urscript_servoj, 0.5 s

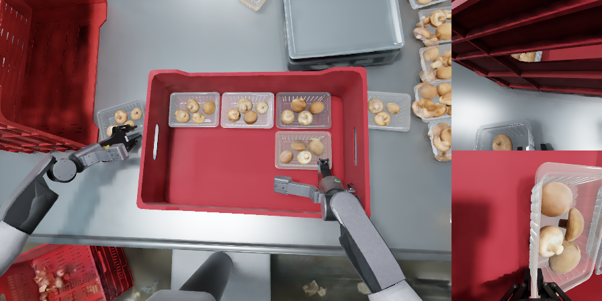R joints 0 73 -26 -108 -18 26 43, 412 -378 31, 47 -4 -88, 88 -2 47, 7. L joints -34 58 60 -85 -10 4 -26, 521 223 35, 57 -46 -68, -82 -25 -52, 25. Camera 304 -201 937, 17 12 -98, 2 -99 -12
servoj([0.0078, 1.2730, -0.4491, -1.8785, -0.3094, 0.4543, 0.7585]) # right
rq_move(228) # right
servoj([-0.5972, 1.0086, 1.0388, -1.4879, -0.1769, 0.0713, -0.4489]) # left
rq_move(164) # left

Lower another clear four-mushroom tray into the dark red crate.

servoj([0.0218, 1.2629, -0.4546, -1.8694, -0.3172, 0.4512, 0.7676]) # right
rq_move(239) # right
servoj([-0.6094, 0.9645, 1.0476, -1.4407, -0.1612, 0.0638, -0.4469]) # left
rq_move(161) # left
